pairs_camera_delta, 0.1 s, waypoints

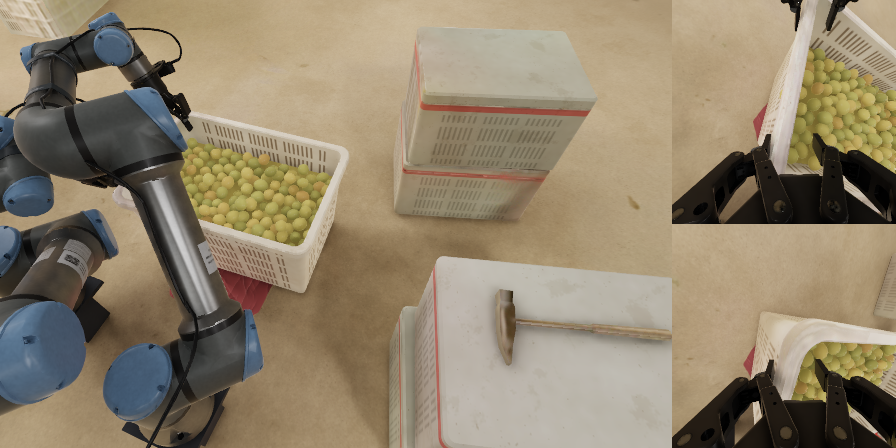R -447 -270 1164, 37 70 61, 92 -18 -36, 56. L -516 -105 1032, 39 20 90, 92 -18 -36, 56. Camera 1073, 0 -57 -82

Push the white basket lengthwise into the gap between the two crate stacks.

R: position x=-3 y=-2 z=-5 rotation rx=+0.3 ry=-0.1 rz=+0.1 grip=+1 | L: position x=-2 y=+0 z=+2 rotation rx=+0.4 ry=+0.1 rz=-0.1 grip=-1
